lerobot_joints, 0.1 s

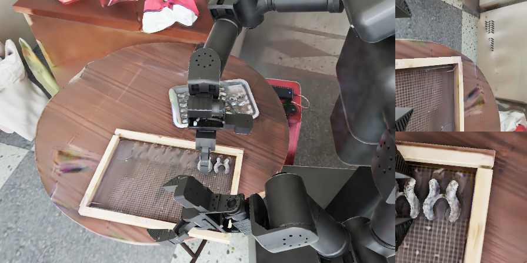R joints -73 -25 97 -93 21 -17 78, 369 3 12, 1 0 -100, -2 100 0, 55. L joints 3 8 5 -146 -1 82 -17, 480 222 133, 80 -14 -59, -17 -99 2, 108. Camera 347 520 846, 5 -61 -79, -100 -8 0
{"right_j1.pos": -73.3, "right_j2.pos": -25.2, "right_j3.pos": 97.0, "right_j4.pos": -93.2, "right_j5.pos": 21.4, "right_j6.pos": -17.4, "right_j7.pos": 78.3, "right_grip.pos": 51, "left_j1.pos": 3.0, "left_j2.pos": 7.9, "left_j3.pos": 5.1, "left_j4.pos": -145.5, "left_j5.pos": -0.6, "left_j6.pos": 82.0, "left_j7.pos": -16.7, "left_grip.pos": 100}

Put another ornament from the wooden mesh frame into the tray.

{"right_j1.pos": -73.5, "right_j2.pos": -25.3, "right_j3.pos": 96.9, "right_j4.pos": -93.4, "right_j5.pos": 21.3, "right_j6.pos": -17.3, "right_j7.pos": 78.4, "right_grip.pos": 42, "left_j1.pos": 3.0, "left_j2.pos": 7.9, "left_j3.pos": 5.1, "left_j4.pos": -145.5, "left_j5.pos": -0.6, "left_j6.pos": 82.0, "left_j7.pos": -16.7, "left_grip.pos": 100}
